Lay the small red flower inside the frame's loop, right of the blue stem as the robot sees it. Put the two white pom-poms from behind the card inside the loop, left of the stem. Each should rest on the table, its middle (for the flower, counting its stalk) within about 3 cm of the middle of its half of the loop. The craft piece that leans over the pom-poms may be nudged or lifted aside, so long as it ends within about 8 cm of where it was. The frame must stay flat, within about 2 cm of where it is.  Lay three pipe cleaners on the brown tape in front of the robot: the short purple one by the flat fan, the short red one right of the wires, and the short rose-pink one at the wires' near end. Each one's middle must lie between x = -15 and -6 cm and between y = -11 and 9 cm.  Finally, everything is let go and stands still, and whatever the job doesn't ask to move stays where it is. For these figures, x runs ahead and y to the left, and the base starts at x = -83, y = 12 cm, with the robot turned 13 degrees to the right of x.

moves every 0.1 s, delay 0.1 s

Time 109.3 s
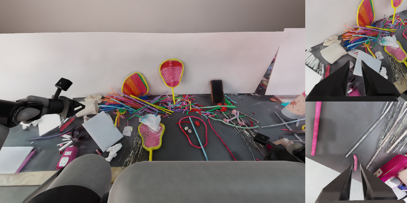C545 R625648293494599509582499558021e615522250 L415602340531569565591498458030e415578226

R499506500
R500505499
R500504500
R501504500
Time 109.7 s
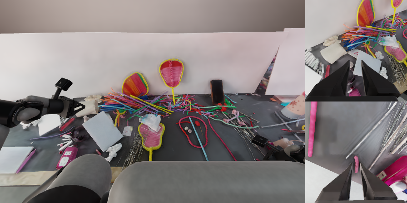C545 R625650293494599509582500558021e615523252 L415602340531569565591498458030e415578226

R500504501
R500500500
hold
hold
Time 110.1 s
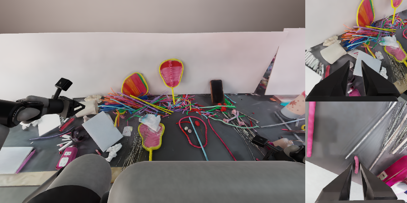C545 R625651293494599509582500557021e615524252 L415602340531569565591498458030e415578226

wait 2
R500501500
R500501500500500500495
R499501499499500501495
R499501499499500501492
R500499500500500500493
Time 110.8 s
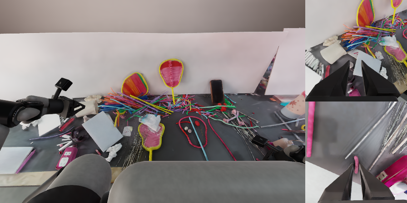C545 R625651293494599509582500557015e615524252 L415602340531569565591498458030e415578226

R500499499500500500494
R499499499500500500495
R500499500500500500495
R501499500500500500495
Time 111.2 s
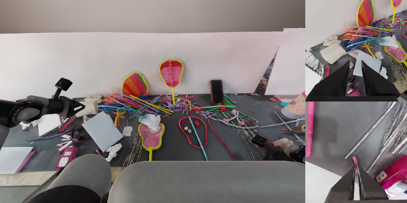C545 R625651293494599509582500557006e615524252 L415602340531569565591498458030e415578226

R501499500500500500495
R500499499500500500495
R500499499500500500506
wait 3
R499488500
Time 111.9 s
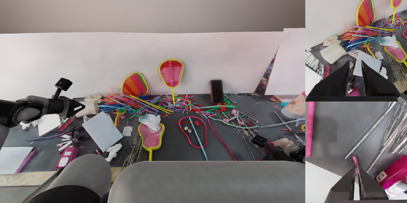C545 R625651293494599509582500557006e615523252 L415602340531569565591498458030e415578226

R498477500500499500500
R490465500500493500500
R484459498500488499500
R472470498501486500500
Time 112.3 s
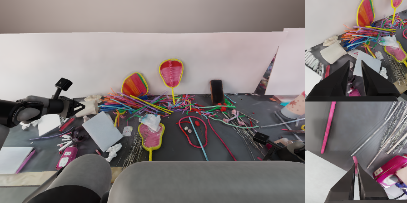C545 R620642292492599508577501563006e614518247 L415602340531569565591498458030e415578226

R469483499502486499500
R475493496500489499500
R473496495500491500500
R472496498501490499500
